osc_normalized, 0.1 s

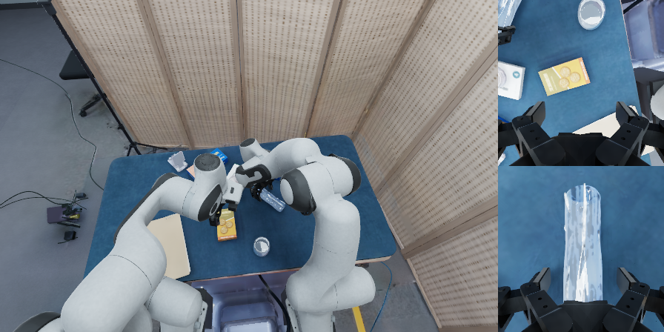R 478 -112 39, -26 -25 -93, -72 69 2, 80. L 285 85 283, 0 0 -100, -98 22 0, 85. Camera -106 -13 1163, 56 -2 -83, -4 -100 -1

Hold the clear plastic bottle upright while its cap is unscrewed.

[-0.004, 0.000, -0.007, 0.000, 0.000, 0.000, -0.88, 0.000, 0.000, 0.000, 0.000, 0.000, 0.000, -0.99]
